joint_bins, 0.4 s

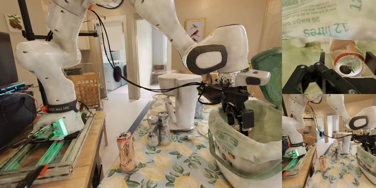R joints -24 35 4 -104 -3 152 -6, 659 -235 159, 20 -4 -98, 20 98 0, 72. Camera 276 -625 426, 11 96 -27, 99 -13 -5

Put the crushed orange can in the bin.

129 128 127 128 129 128 127 208
